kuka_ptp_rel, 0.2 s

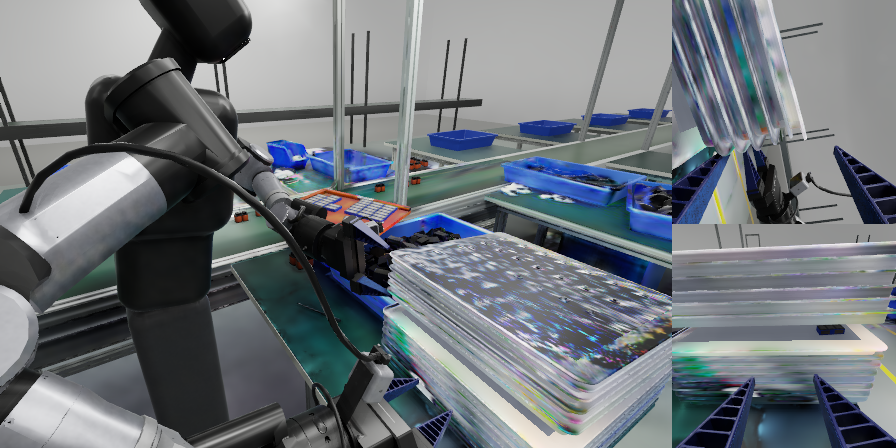R joints 50 -38 -8 -99 -14 -42 -62, 217 -466 136, 100 0 -7, 0 -100 0, 61. L joints -64 21 -86 -94 98 -22 52, 287 -280 227, 23 -97 2, -15 -2 99, 103. Camera -85 -690 556, 50 77 -40, 84 -54 0

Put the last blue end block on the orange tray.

R: PTP_REL {A1 -2.02, A2 -4.16, A3 -0.63, A4 5.88, A5 -0.79, A6 -3.19, A7 3.78}
R: GRIP(61.7)
